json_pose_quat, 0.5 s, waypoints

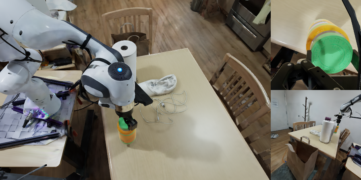R 502 -215 224, 0 -2 -100, 60 -80 2, 69. Camera 551 -534 938, -1 57 -82, 100 0 -1
{"arm": {"position": [0.502, -0.215, 0.224], "rotation": [0.011, 0.948, 0.318, -0.005], "gripper": 0.069}}

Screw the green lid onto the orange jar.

{"arm": {"position": [0.557, -0.307, 0.221], "rotation": [-0.002, 0.780, 0.626, -0.002], "gripper": 0.029}}
